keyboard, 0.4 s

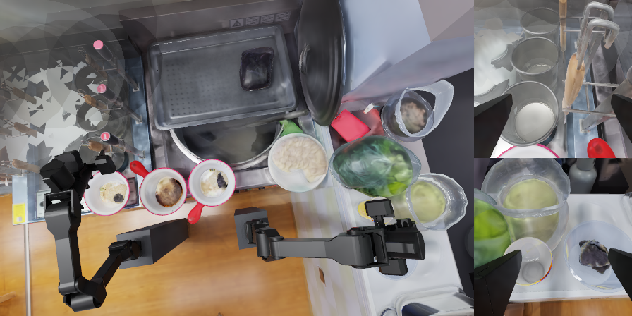R 435 759 -84, 73 68 7, 13 -4 -99, 77. L -491 865 151, -15 64 75, 98 0 19, 85. Camera 1146, 0 99 16, 100 0 0

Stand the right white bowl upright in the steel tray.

R> a13 f8 w28 i1 q5 j1 x1
